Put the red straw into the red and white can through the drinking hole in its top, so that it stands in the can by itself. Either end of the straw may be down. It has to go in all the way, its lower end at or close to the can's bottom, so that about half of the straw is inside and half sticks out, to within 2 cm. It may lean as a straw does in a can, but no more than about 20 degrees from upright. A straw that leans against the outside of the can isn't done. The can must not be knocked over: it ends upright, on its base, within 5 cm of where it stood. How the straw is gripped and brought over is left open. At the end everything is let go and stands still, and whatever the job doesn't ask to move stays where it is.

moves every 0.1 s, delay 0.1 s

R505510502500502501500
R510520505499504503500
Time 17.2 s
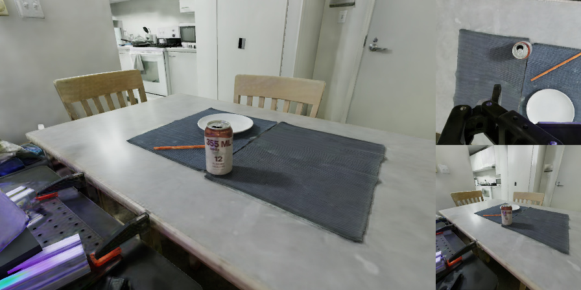C526 R482464384513596475415524547088e405401303

R516533508499507505500
R520541511499510506500
R521546513500512507500
R515534511500510506500
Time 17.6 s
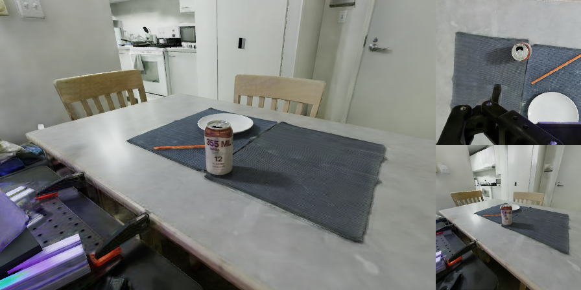C526 R487475385508596472417521551088e410401308

R515532512500510506500
R515530513500511506500
R517533515501513506500
R514525513501511505500
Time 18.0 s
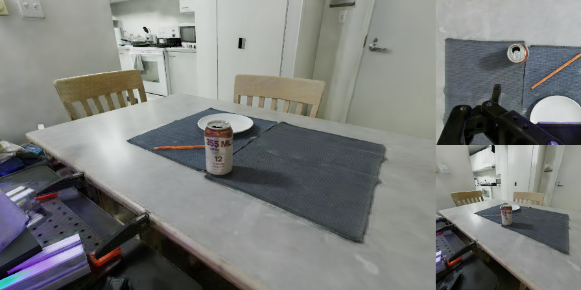C526 R491486387500596471420517557088e416402315

R516528513500511506500
R516531514500512506500
R518536516500513507500
R515528514500511505500
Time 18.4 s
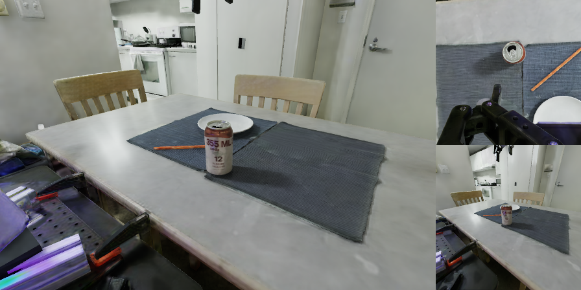C526 R496496390492595470424514564088e423404322

R516530514500512506500
R516532515500513507500
R517535515500515508500
R515527513500512506500
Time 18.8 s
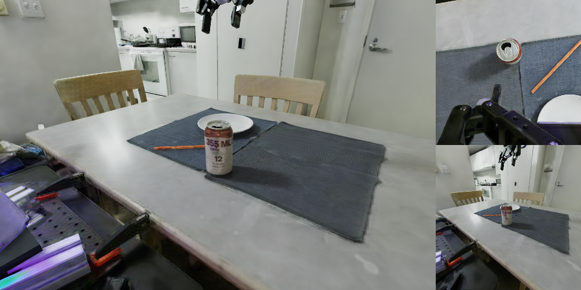C526 R500508392481594470431509572088e432409330

R516530513499513507500
R515532515499515508500
R516536515498516509500
R516540514497518511500
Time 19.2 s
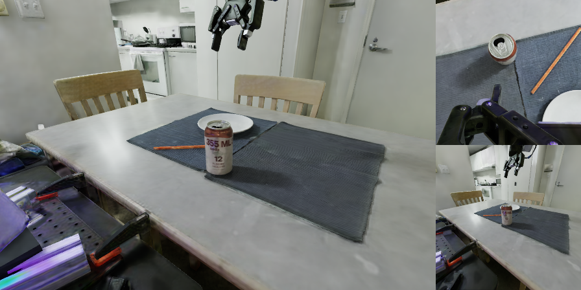C526 R504518395471592472440505580088e441415337

R516542514497519512500
R514536513497517511500
R513536513497519512500
R511534514497520512500
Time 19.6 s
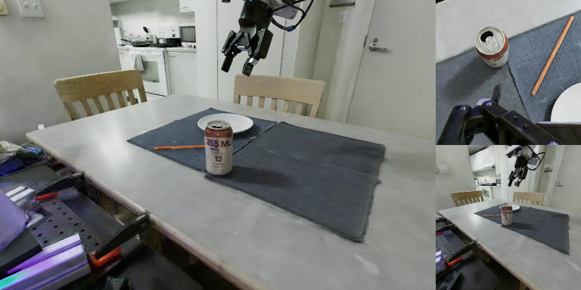C526 R508530397458588475451502587088e450424343

R509524512497516510500
R508522511497516510500
R505519510497516510500
R504516510497516510500
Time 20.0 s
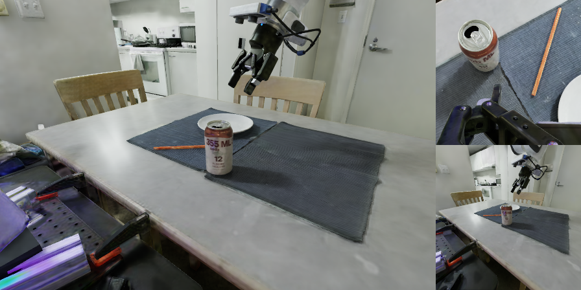C526 R509540399447582481465500594088e458433346

R503510508498512507500
R502508507498512507500
R500506507498512507500
R499505506498512508500
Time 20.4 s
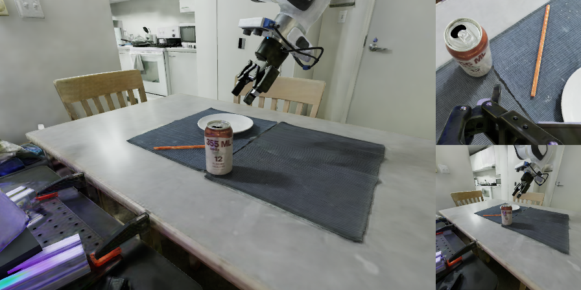C526 R510545399440578485475499597088e463439347

R500505506498511507500
R500505505498510507500
R499505506498511507500
R498505506498511508500
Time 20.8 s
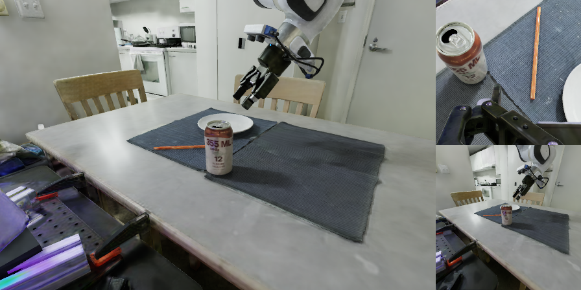C526 R510548400433574490485500599088e466443347

R498503505499510507500
R499500505499507505500
R500497505499505503500
R499494506499504502500
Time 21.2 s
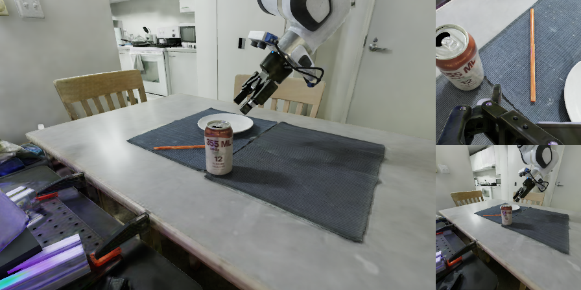C526 R510550400431572493489500599088e468445347

R499493506499504502500
R498493506500503502500
R499495504500502502500
R500498502
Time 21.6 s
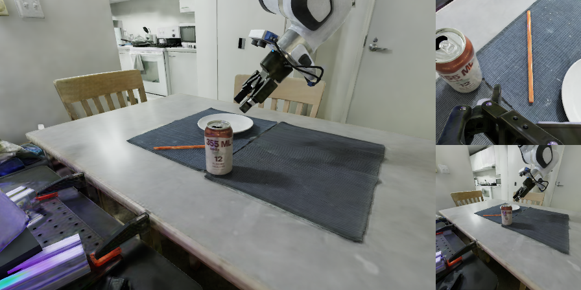C526 R509548401430571494491500600088e468445347

hold
hold
hold
hold
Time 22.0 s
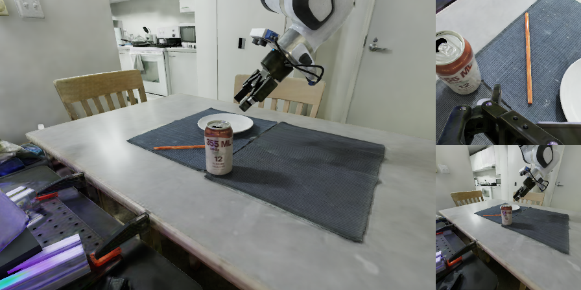C526 R509548401429570495492500600088e468446347

hold
hold
hold
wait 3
R491505499500500500460
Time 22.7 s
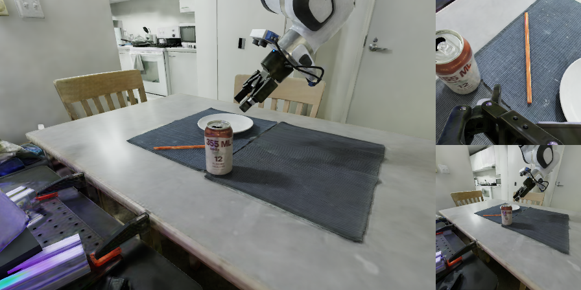C526 R509549401429570495492500600088e468446347

R483511499500500500460
R471520499500500500460
R463526498500500499460
R461525497500500498470
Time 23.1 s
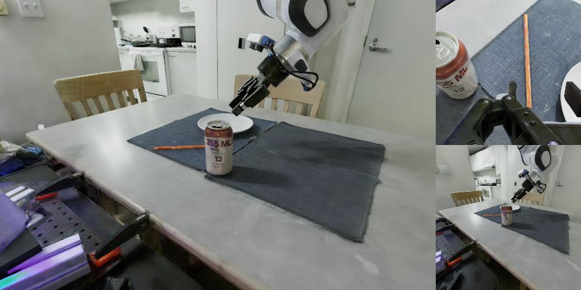C526 R503555402428569495493500600041e467445348

R459524495500500498481
R458522493500499497494
R461520492
R462520492501499497500
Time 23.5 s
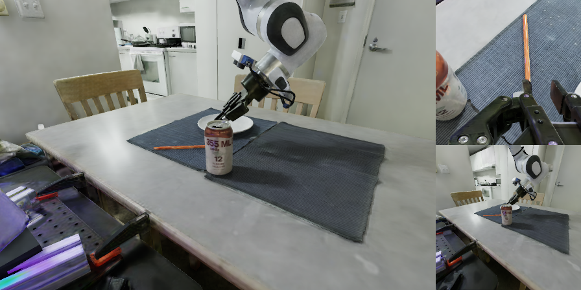C526 R494563402428569494493501600028e465444349

R465519492502499498500
R469518492502499498500
R474515491502498498500
R482509492502498497500
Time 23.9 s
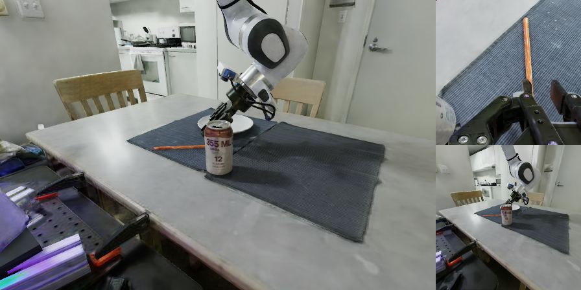C526 R484570402427568494494502600028e463442350

R486507493503498497500
R488506494503498497500
R489506493503498497500
R490506493503498497500
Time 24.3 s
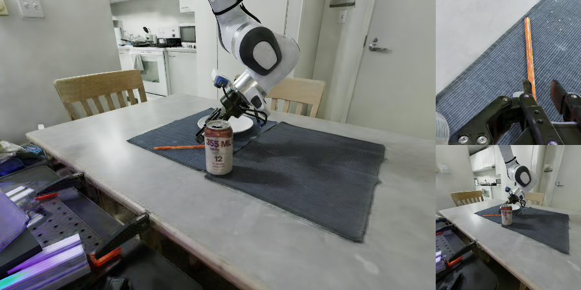C526 R482573402428569494494503600028e463442351

R490506493503497497500
R492504494503497498500
R493505494503497498500
R494506495503498498500
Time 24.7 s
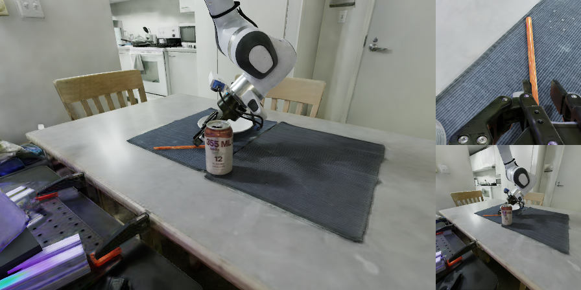C526 R480574401428569494494502600028e463442351

R495507495503498497500
R496506495503497497500
R496504495503497498500
R496503495503497498500
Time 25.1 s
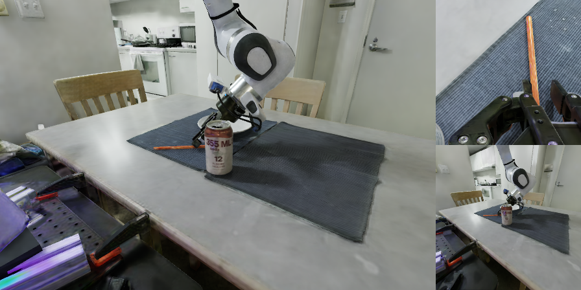C526 R480575401428569494494502600028e462442351

R497503495503497498500
R497503495503497498500
R497502496502498498500
R498499496
